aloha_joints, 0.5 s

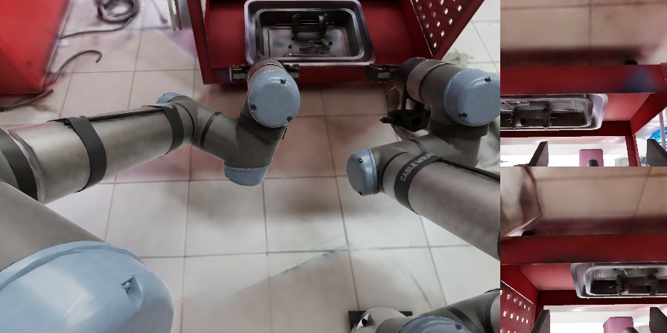R joints -74 -93 -134 9 79 -172, 586 -332 225, 79 2 -61, -2 100 0, 88. L joints -117 -108 -115 2 113 -199, 580 -35 226, 79 2 -61, -3 100 0, 87. Camera 57 -6 767, 44 0 -90, 1 -100 1
[-2.049, -1.879, -2.008, 0.028, 1.965, -3.472, 1.00, -1.300, -1.626, -2.343, 0.156, 1.371, -2.996, 1.00]

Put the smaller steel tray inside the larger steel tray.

done
